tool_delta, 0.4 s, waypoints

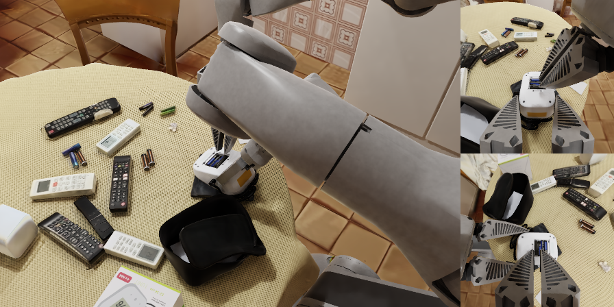R -16 777 715, -9 93 -36, -80 15 58, 15. L 9 802 675, -41 86 29, 58 0 82, 92. Camera 865, 0 75 66, 100 0 0

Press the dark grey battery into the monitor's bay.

R497501500500499500501 L500500500500500500460
